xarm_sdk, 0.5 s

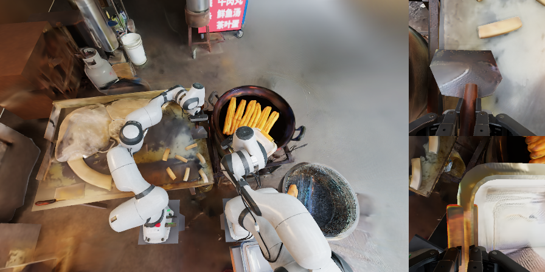R 249 -237 392, 3 -12 -99, 58 -81 12, 11. L 614 9 204, -15 7 -99, -12 99 8, 20. Camera -80 -31 1335, 46 -1 -89, -3 -100 0
right.set_servo_cartesian([249.3, -236.8, 392.5, 173.3, 2.3, 35.2])
right.set_gripper_position(108)
left.set_servo_cartesian([614.5, 8.6, 204.0, 175.1, -8.2, -172.3])
left.set_gripper_position(190)

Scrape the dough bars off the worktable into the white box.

right.set_servo_cartesian([243.5, -164.3, 393.9, 172.5, -0.1, 47.1])
right.set_gripper_position(0)
left.set_servo_cartesian([614.7, 8.6, 203.1, 175.1, -8.2, -172.4])
left.set_gripper_position(3)
